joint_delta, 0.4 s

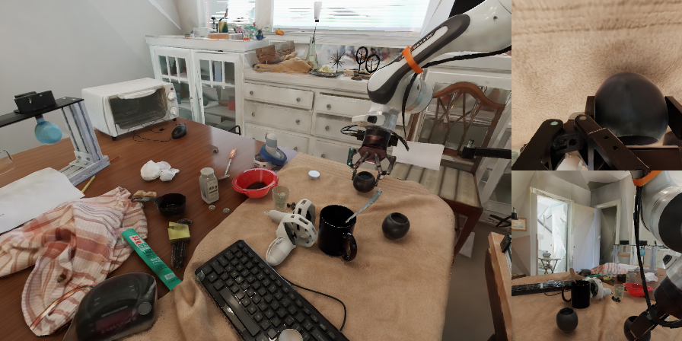R joints -61 36 24 -112 10 123 -135, 461 -246 36, -2 54 -84, -100 2 4, 67. Camera 382 544 503, 45 -73 -51, -85 -52 0

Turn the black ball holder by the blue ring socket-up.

R475565520567523432458460
